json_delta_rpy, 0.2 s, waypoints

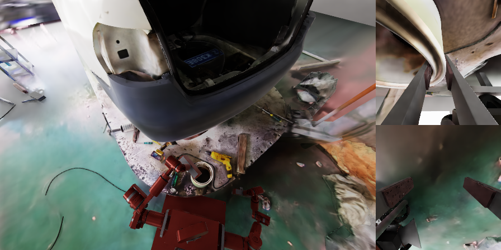R 376 -400 -307, 2 2 -100, 2 -100 -2, 94. L 444 53 130, 37 -28 -88, 61 80 0, 18. Base. Head 28 24. Camera 178 53 1093, 53 12 -84, 22 -98 -1

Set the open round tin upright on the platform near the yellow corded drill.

{"right": {"rotation": {"roll": 0.0, "pitch": 0.1, "yaw": 0.0}}, "left": {"position": {"x": -1.7, "y": -0.6, "z": -4.3}, "rotation": {"roll": 0.6, "pitch": -0.2, "yaw": 0.0}, "grip": 0.43}}
